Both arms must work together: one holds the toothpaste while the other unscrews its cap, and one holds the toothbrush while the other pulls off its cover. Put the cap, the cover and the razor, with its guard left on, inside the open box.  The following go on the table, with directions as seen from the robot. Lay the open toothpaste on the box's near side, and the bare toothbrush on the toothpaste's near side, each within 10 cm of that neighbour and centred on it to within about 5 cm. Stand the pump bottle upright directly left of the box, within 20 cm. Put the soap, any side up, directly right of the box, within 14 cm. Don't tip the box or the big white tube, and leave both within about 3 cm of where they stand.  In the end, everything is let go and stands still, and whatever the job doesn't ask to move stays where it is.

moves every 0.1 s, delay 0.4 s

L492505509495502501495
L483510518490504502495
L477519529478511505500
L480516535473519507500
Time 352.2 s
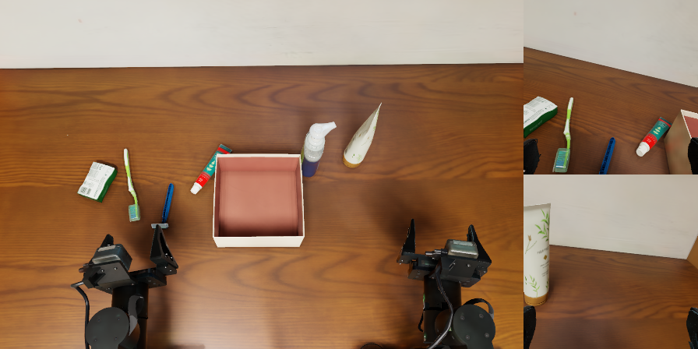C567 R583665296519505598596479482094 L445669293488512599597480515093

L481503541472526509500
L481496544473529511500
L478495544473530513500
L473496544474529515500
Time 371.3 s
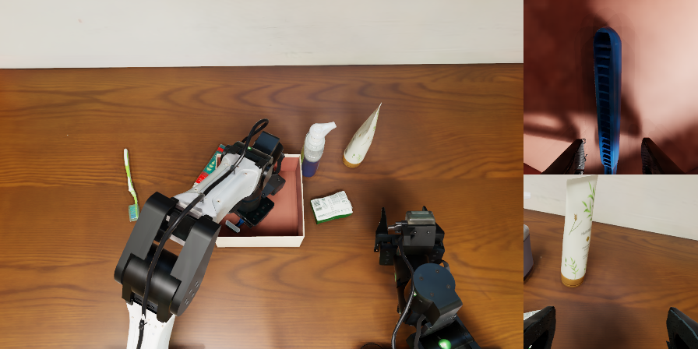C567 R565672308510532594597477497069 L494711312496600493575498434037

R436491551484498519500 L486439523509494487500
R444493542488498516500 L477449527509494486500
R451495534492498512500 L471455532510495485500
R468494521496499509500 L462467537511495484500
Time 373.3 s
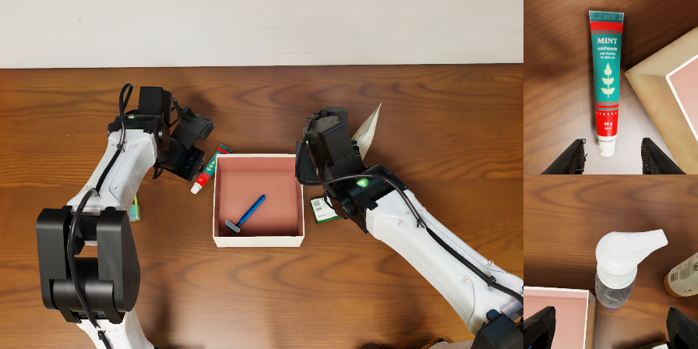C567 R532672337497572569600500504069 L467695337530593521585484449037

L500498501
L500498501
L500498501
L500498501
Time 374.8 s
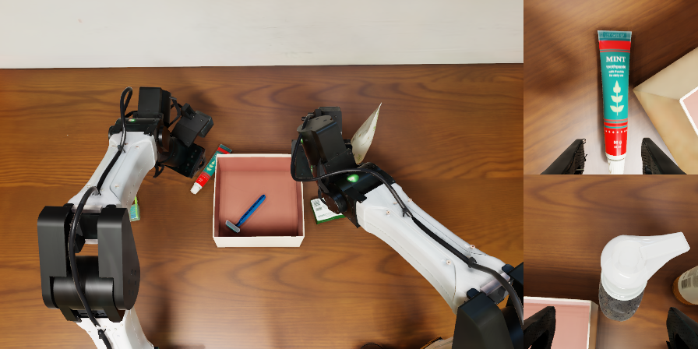C567 R530679343498572569600500503069 L467700341531591527585486448037

R505505510 L506521491495499500500
R505502506 L505517491495499501500
R505499504 L505514491495500501500
R505499504 L505513491495500501500
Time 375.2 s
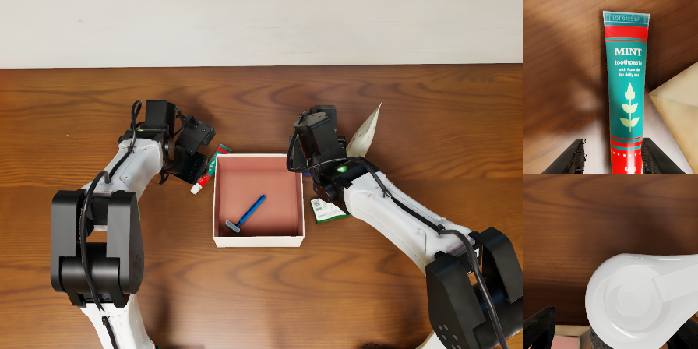C567 R530687348499573569600499502069 L467709341531591526585485449037

R505499504 L505513492495500501500
R505499504 L504512492496500501500
R504500503 L503511493496499501500
R502500501 L501506494
L499504497
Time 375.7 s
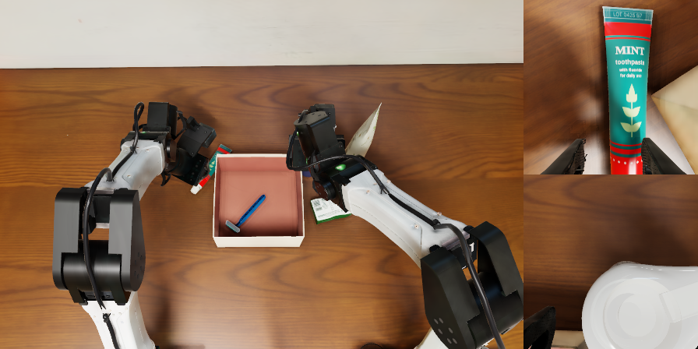C567 R530687349499572569600500503069 L468710341531592525585484450037

L499502498
L499501499
hold
hold
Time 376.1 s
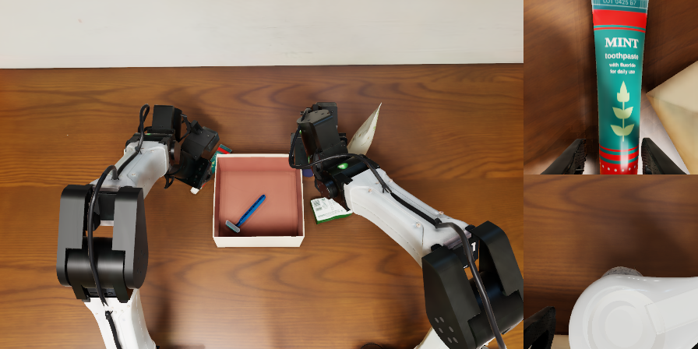C567 R531687350499572569600499503069 L469712339531592522585483450037

R501501500500500500460 L501501498500501500462
R501501500500500500460 L503500497500501500462
R500501499499500500460 L502500497500501500484
R500501499499500500460 L502500498500500500486
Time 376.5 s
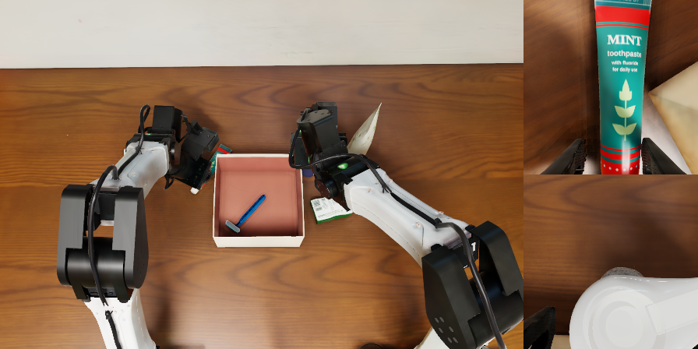C567 R531687350499572570600499503069 L468713339530593522586484451037

R503488499499500500460 L498486499500500500486
R505475499499500500460 L493472500500500500486
R507457500505500502490 L474464490501495500490
R508440503512499505490 L456457486505490500490
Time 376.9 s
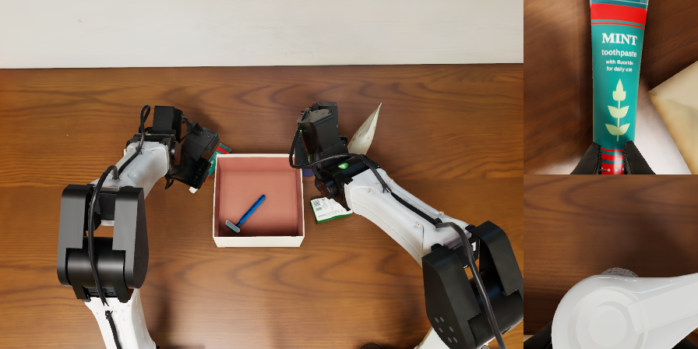C567 R531687350499572570600500503043 L468713339530593522585484451014

R507420504519498508490 L438454478508483500490
R506407503524498509490 L430456471508479500490
R500408501520498508490 L431463465507477501490
R496420496513497504490 L432468463506476501490
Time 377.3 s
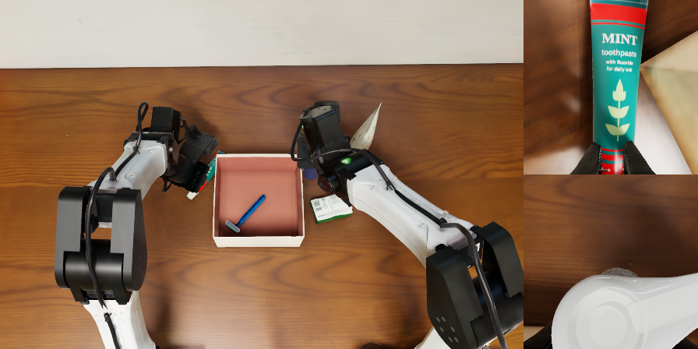C567 R533685349499574567600499503043 L464710333530594517588480456014

R485430498507497503490 L436471464505478501490
R475425501509497504490 L438473466505480501490
R460427503510497506490 L449476473505486501490
R448440502509497506490 L459478478505492502490
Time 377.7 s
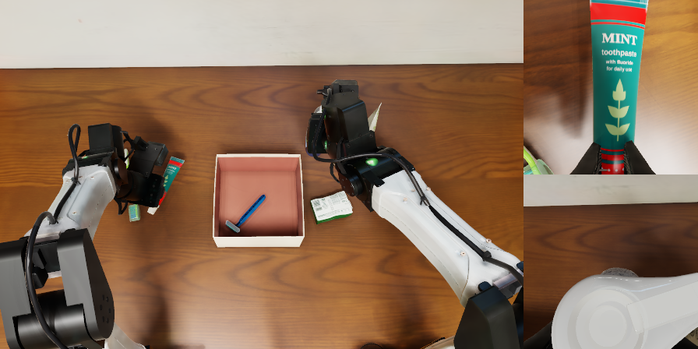C567 R534664350493564577600505505043 L441701320523594526596482479014

R438463499506498505490 L477482490506498502490
R433480497503499505490 L489484498506501502490
R429484490502500505490 L497486501506502501490
R426480484503500506490 L498486502506502501490
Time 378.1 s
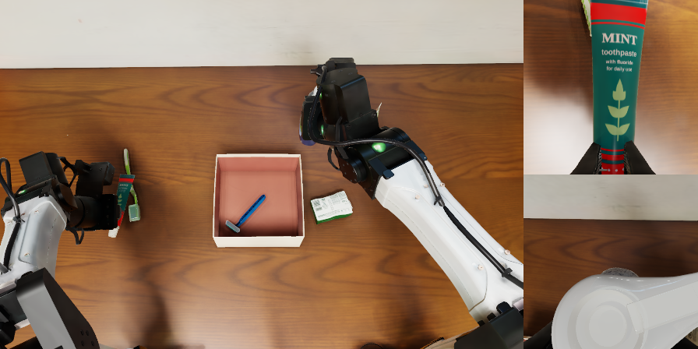C567 R524647350487561578599507511043 L423696308517594530598482501014

R427475475505500507490 L498486502506501501490
R429472469506501508490 L498485502505501501490
R435477460504501507490 L499487503505501500490
R438481456504502507490 L499492503503501500490
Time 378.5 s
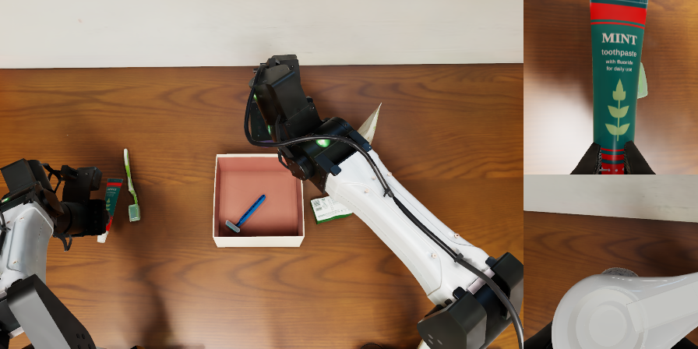C567 R499649346482565574598507518043 L421696307516594530598483501014

R447502459504502507490 L499496502
R454519464504503507490 L499497502
R471541475502503503490 L499497502
R486563482499504496490 L499497502
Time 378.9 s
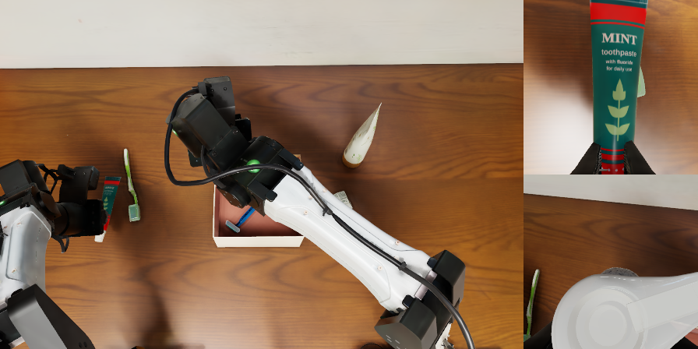C567 R474649332475565572596509525043 L420693307516593533599483500014

R497569490495504488490 L499498502
R502563495494503483490 L499498502
R503546497496503487490 L499498502
R497525501501502495490 L499498502
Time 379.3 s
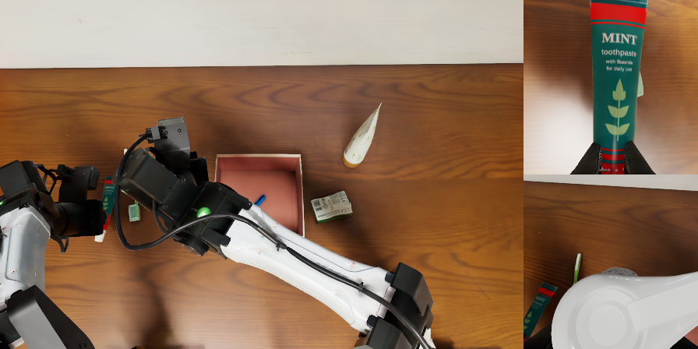C567 R459660321469563571595514529043 L421693307516593533599483499014

R494504502505502501490 L499498502
R495499502505502503490 L499498502
R500503499504502501490 L499498502
R502504497503502499490 L499499502
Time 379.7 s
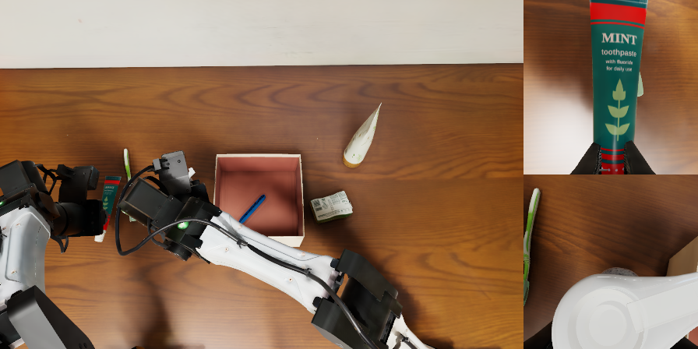C567 R461686319483575564596498527043 L421693307516593533599483499014

R503501497502502498490
R503498497503502499490
R502498498503502499490
R503498497502502499490
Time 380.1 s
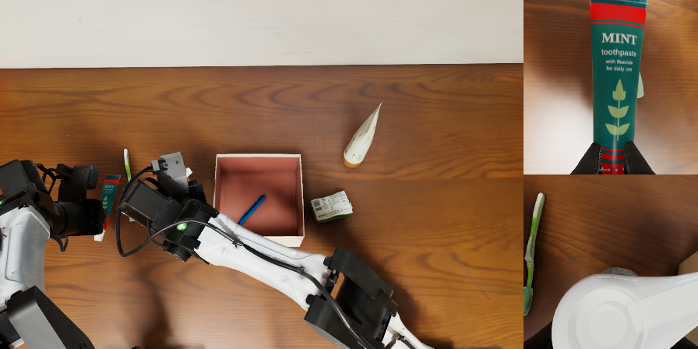C567 R460687320481573565596500527043 L420692307516593534599483499014

R503498498
R503498499
R502498499
R502498500
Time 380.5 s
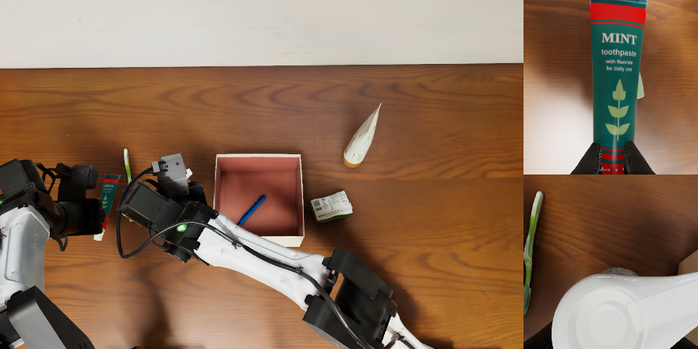C567 R460687320482573566596500527043 L420692307516593534599483499014

R502498500
R502498500
R501498500
R501498500
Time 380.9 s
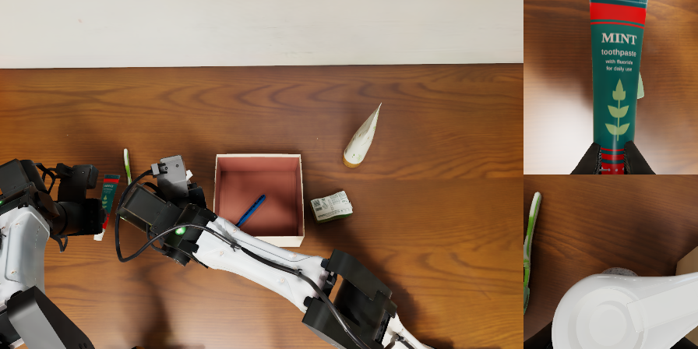C567 R460687319483572567597499526043 L420692307516593534599483499014

R501498500
R501498500
R501498500
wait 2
R501498500500500500526
R501498500500500500526
R501498500500500500522
R498496500
R500487492
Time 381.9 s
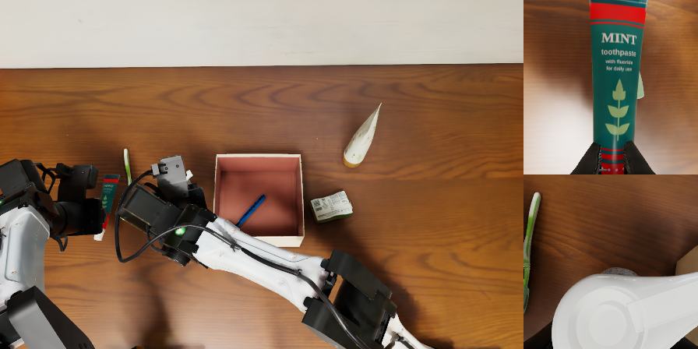C567 R460687319483572567597499526046 L420692307516593534599483499014

R502478485
R503465475 L501484500500498497490
R502458467501499503500 L501468501500495495490
R504460468500505515500 L506446507500490490490
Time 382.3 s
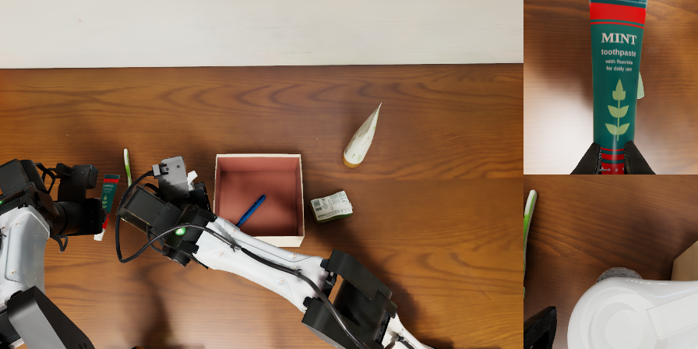C567 R461687319485573567597497525068 L420692307516593534599483499014

R507466472497511527500 L510430512502486485490
R513476480494516536500 L525429526503481480490
R515483484491518542500 L540436537503477476490
R516490486489518544500 L561462543500474470490
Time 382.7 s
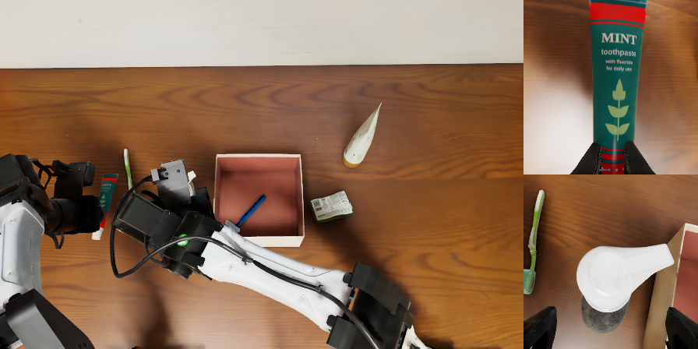C567 R464674310482572567596500526068 L421685307519593531598479504014

R517495488487518545500 L575486545497473466490
R518498492487518545500 L585502530493471464490
R519499494486518545500 L590507513490471463490
R519500495486518545500 L589510489487473465490
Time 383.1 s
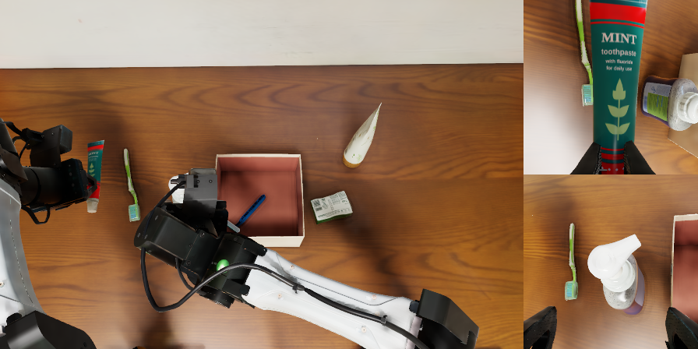C567 R470664304465562570591541510068 L430662317527587541590462520014

R520499496486517545500 L583503477488474469490
R521499497487516543500 L566505474489479475490
R522499499487515541500 L551511477489482481490
R517502507488513535500 L525516485490487489490
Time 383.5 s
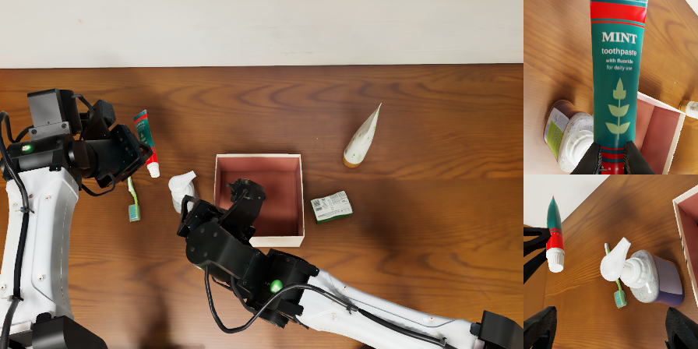C567 R477660303451547574560579489068 L457662329542576550568438538014

R512505515490512530500 L509516489491490495490
R499510522492508519500 L499512494494494498490
R489517525494503509500 L498509494497497500490
R483522524495500502500 L500508494
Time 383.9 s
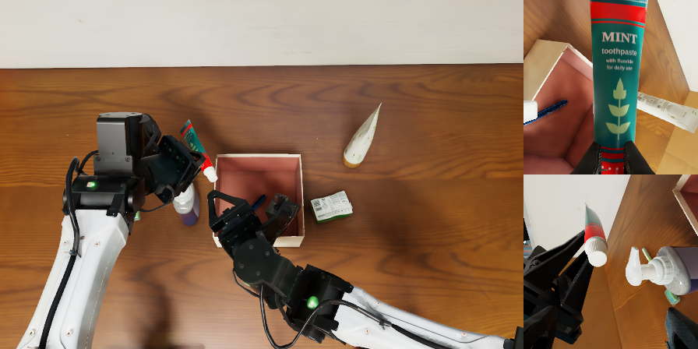C567 R485656303446531579516595474068 L478661324550568553547427549014

R480515521497498501500 L500509494
R481502513499497502500 L500507495
R483498508500497502500 L500504497
R486499506500497502500
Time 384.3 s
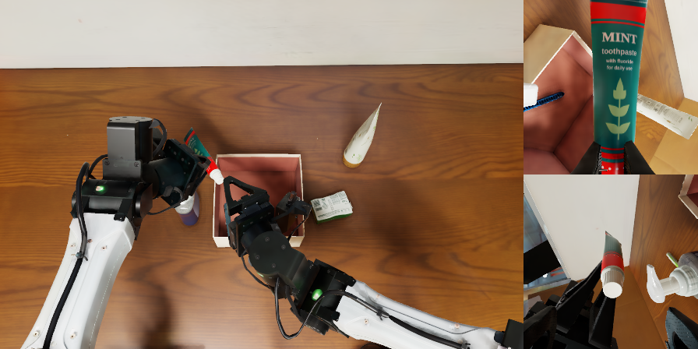C567 R487660310450528582500595468068 L477662323549569553543428555014

R486501505499497501500
R487502505499497501500
R487502505499497501500
R491503504
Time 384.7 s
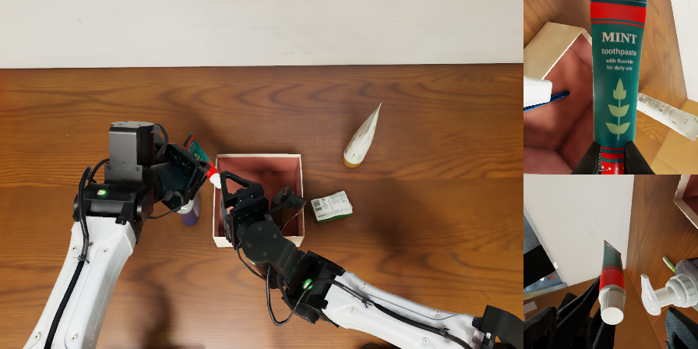C567 R486660312450528582499595468068 L477664322548570552543429556014

R494502502
R496499501
R498499500
hold
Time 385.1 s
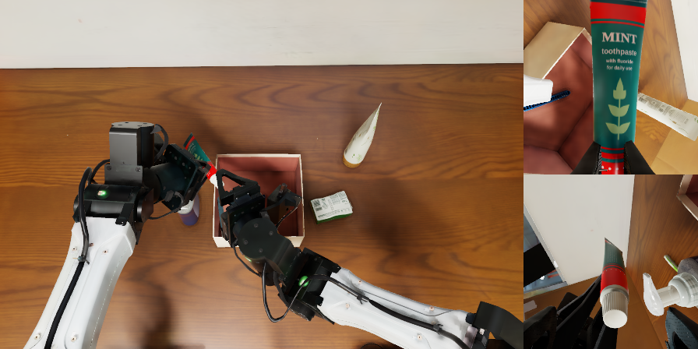C567 R483661313448528581500594467068 L477664322548570552543429556014

hold
hold
R500501503500500500460
R501501505500500500460
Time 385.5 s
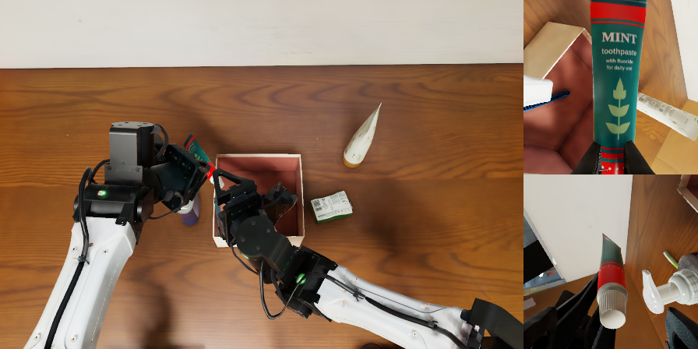C567 R482661313447528580499594467068 L477664322548570552543429556014

R501501504500500500460
R500501502500500500471
R499499500502499498484
R500499500503499496485
R500499500510495485485
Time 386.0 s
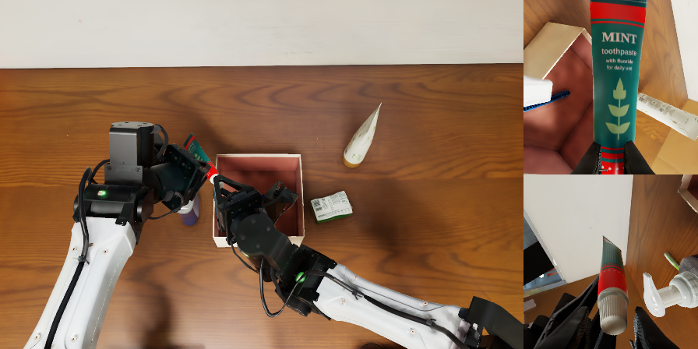C567 R483661314448528580499594466016 L477664322548570553543429555014

R500499500517492474490
R500499499526486458490
R500499499534483446490
R500498499539480438490
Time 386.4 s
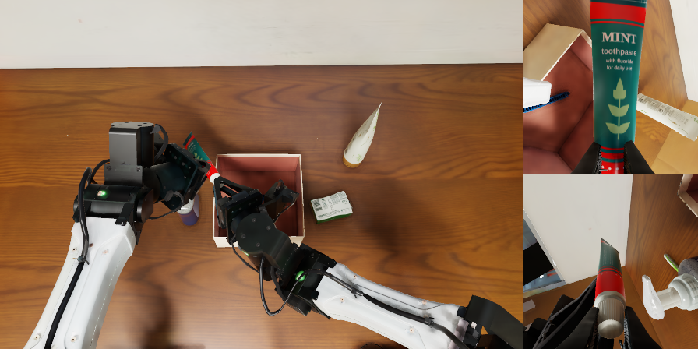C567 R482661314448528580502595468016 L477664322548570553543429555014

R500498499541479434490
R500498499542478432490
R500498498543478431490
R500498498543478431490
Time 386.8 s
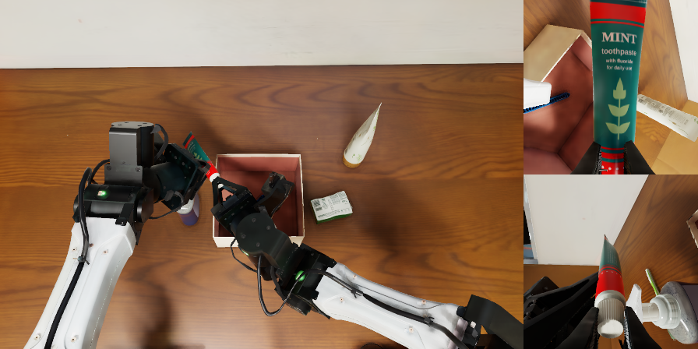C567 R482661314448528581544590498016 L477664322548570553543429555014

R500497498543478431490
R500497498543478431490 L503500498
R500497498543478431490 L504500498
R500497498543478431490 L504499498
